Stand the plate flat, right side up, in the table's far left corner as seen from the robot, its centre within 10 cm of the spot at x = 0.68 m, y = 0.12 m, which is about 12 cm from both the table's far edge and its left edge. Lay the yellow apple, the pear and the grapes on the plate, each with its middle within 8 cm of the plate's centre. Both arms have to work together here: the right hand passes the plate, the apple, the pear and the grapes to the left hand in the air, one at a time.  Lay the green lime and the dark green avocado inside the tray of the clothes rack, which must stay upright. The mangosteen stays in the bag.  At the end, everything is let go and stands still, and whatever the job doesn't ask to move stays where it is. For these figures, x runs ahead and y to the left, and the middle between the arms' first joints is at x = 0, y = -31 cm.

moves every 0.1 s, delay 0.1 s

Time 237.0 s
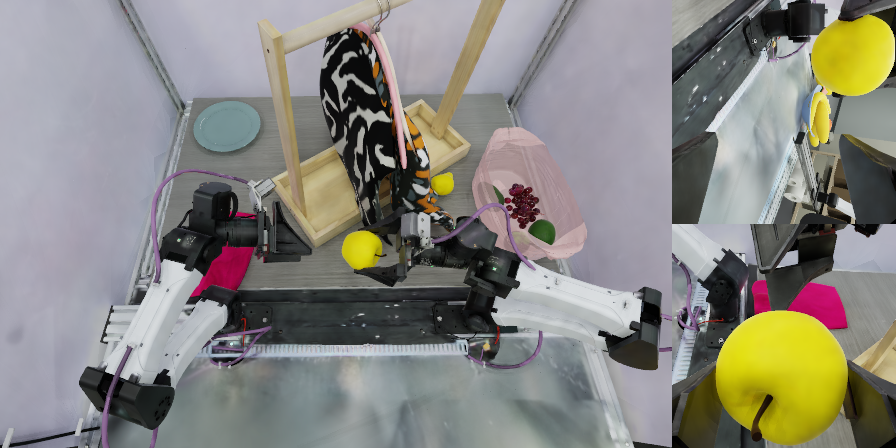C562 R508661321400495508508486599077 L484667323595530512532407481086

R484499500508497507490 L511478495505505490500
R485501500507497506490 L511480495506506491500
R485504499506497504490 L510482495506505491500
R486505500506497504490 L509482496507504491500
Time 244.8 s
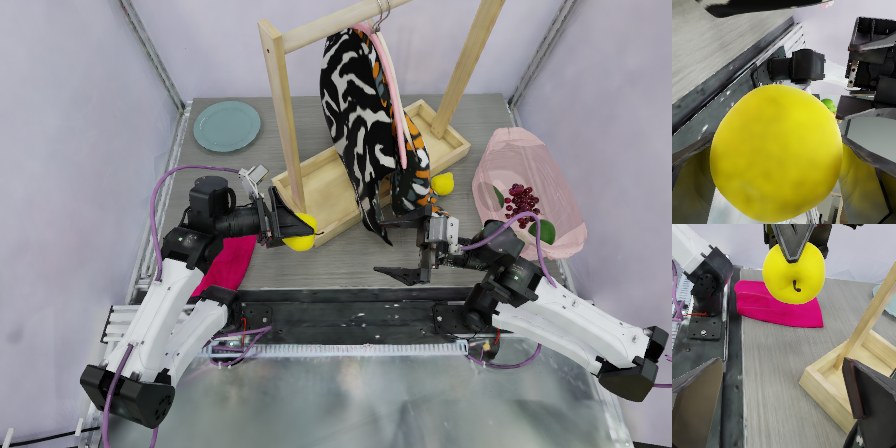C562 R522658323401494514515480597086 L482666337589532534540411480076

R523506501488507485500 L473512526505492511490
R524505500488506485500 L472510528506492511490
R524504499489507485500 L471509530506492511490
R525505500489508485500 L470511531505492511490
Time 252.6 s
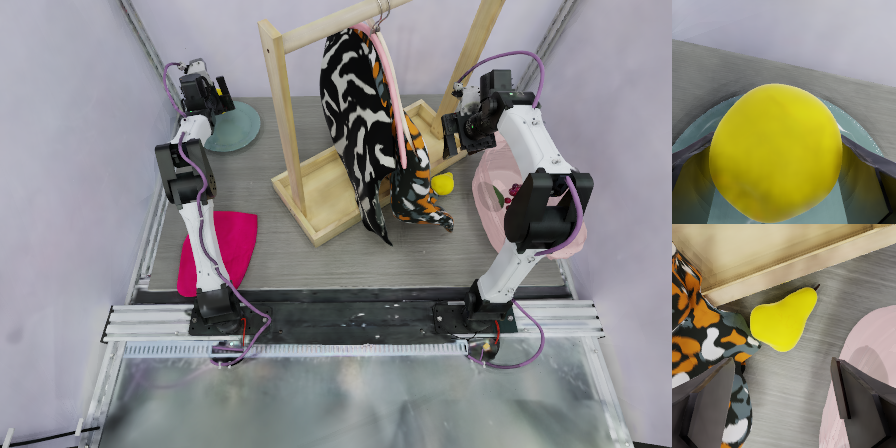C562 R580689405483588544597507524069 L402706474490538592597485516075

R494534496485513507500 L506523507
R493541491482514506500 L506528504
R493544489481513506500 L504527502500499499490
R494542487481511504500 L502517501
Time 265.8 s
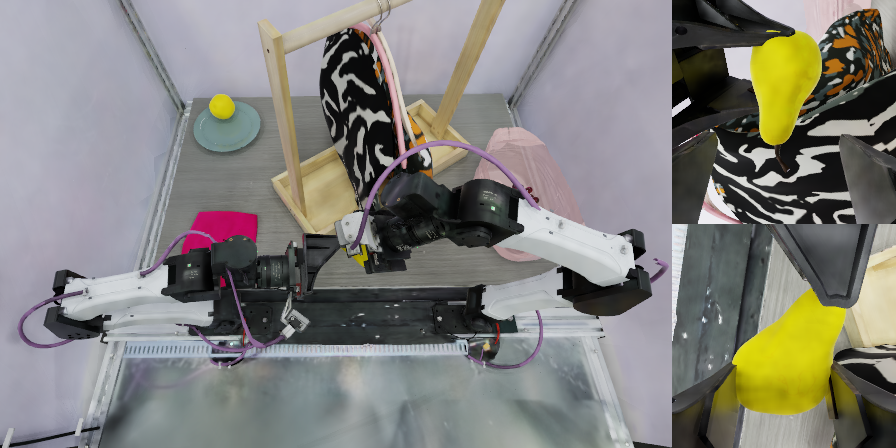C562 R513658319432574503481478596056 L501655319597520511479596517086

hold
L504502500500502501500
L508504501499504501500
L519507502499507501500
L526508501499509500500
L526506498499510499500
L524501494500509497500
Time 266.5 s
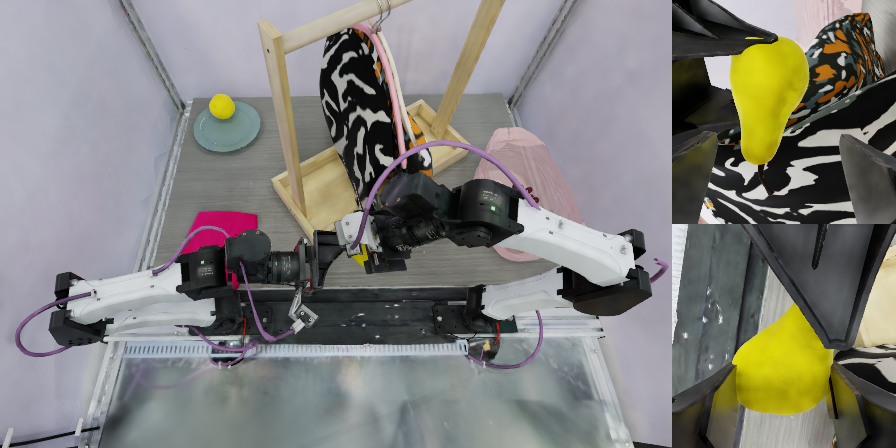C562 R514658319433574503481479596056 L508660321597525508474595516086

L520494493500507496500
L517491494501505495500
L515492495501504496500
L513491495501503496500
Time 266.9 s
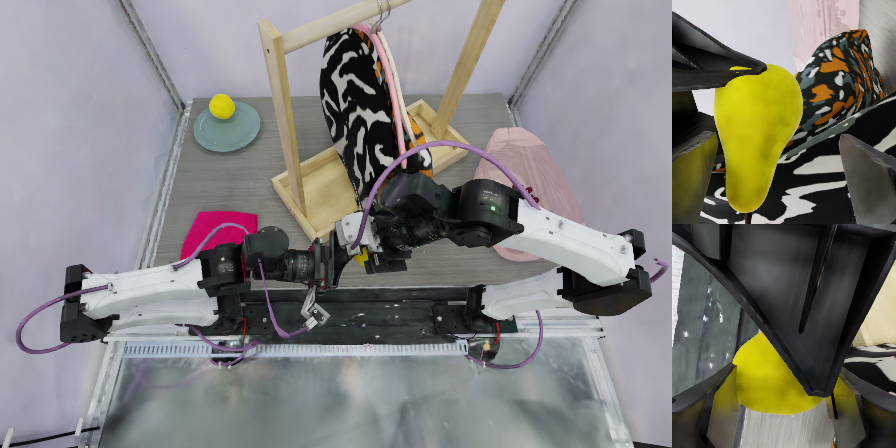C562 R514658319433574503481479596055 L513662322597524505475596516086

L511491494501503496500
L510491495501503496500
L510491496501502497500
L508491497500502497500
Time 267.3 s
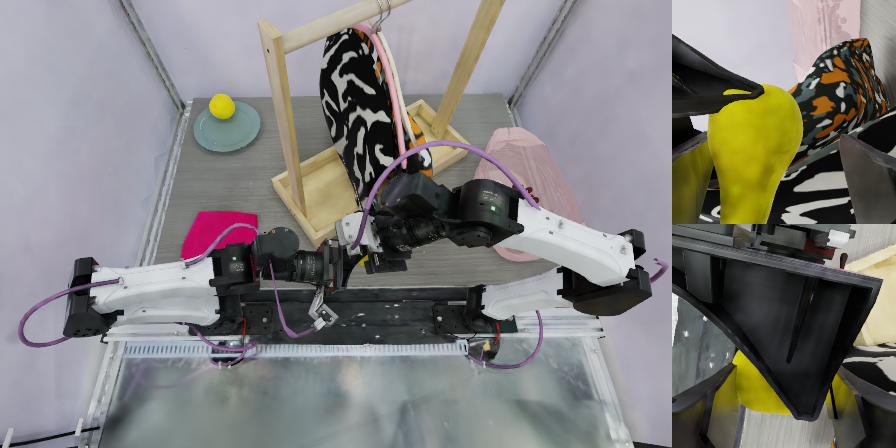C562 R514658319433574503481479596055 L517663321597524504476596517086

L506491497500501497500
L503489497501501497500
L501489497501501497500
L501489497500501497500
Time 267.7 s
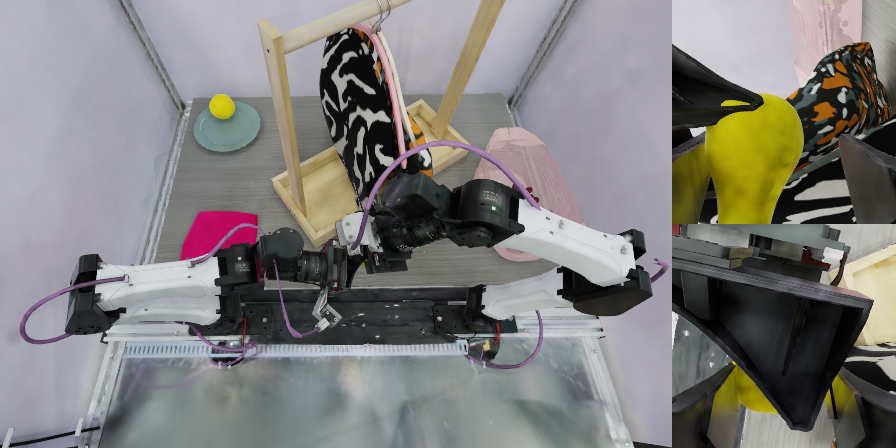C562 R514658319433574503481479596055 L518663321597524503476596517086

L500490498
L500490498
L500490498
L500491499
L500491499
L500491499
L500492500
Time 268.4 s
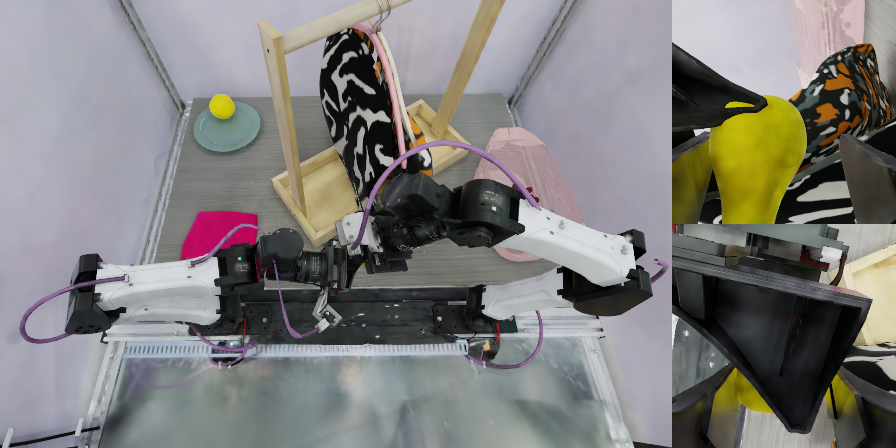C562 R514658319433574503481479596055 L518662321597523503477596517086

L500495500
L500498500
hold
hold
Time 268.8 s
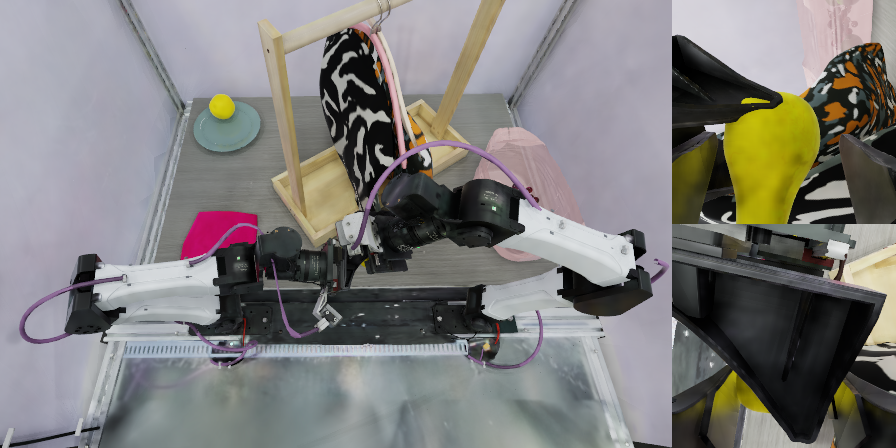C562 R514658319433574503481479596055 L518660320598521503478596517086

hold
L500501500500500500460
L500501500500500500460
L500500500500500500460
L499504500500500502460
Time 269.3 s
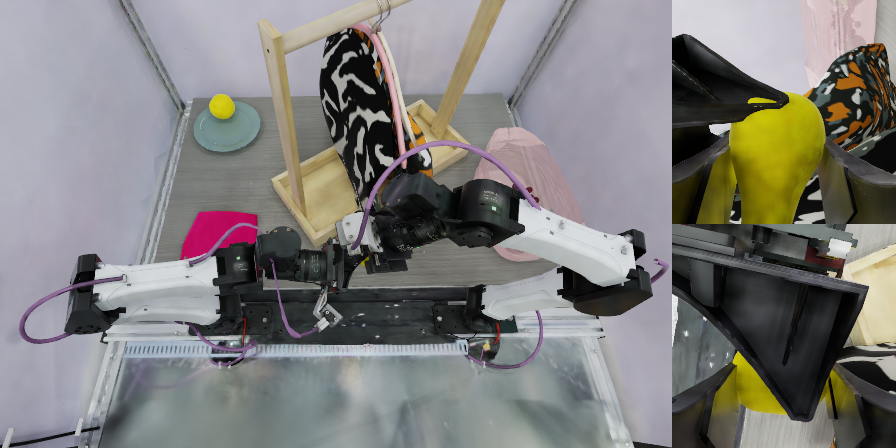C562 R514658319433574503481479596055 L518660320598520502480596517049

L499504500500500502460
L499504500500500502460
L499504500500500502460
L499503500
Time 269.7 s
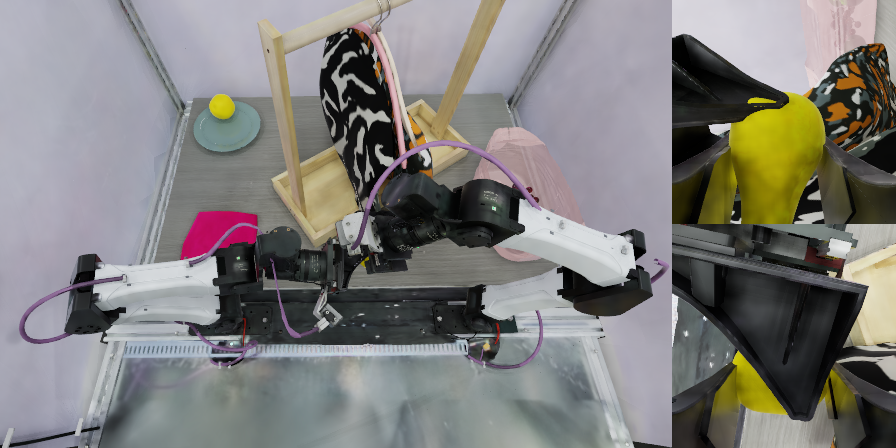C562 R514658319433574503481479596055 L518660320598520502480596517049

L499503500
R499500500500500500522 L499503500
R499501500500500500522 L500503500
R500501500500500500521 L500503500
hold
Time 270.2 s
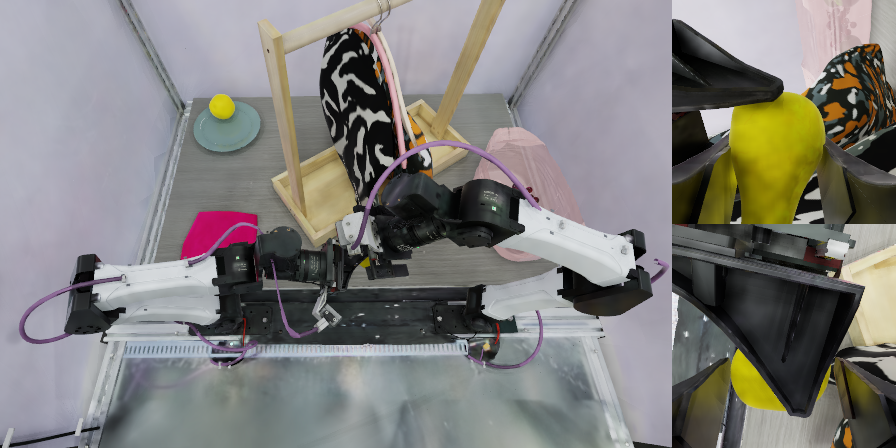C562 R514658319433574503481479596076 L518661320597523502477596517049

L501498501
L501497501
L501497501
R506495499 L489495499
R511489499 L476492499
R520481500 L463490504498497496490
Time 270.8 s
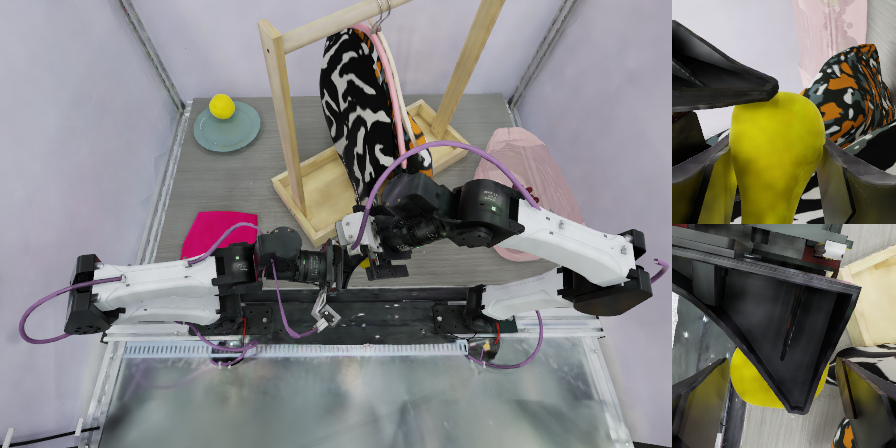C562 R514658319433574503481479596076 L516660320598522502478596517049

R528475500500501500500 L457493511494493496490
R529473500 L463504512492492498490
R536479502500505500500 L468517516486490500490
R543486505498510498500 L471525520482487500490
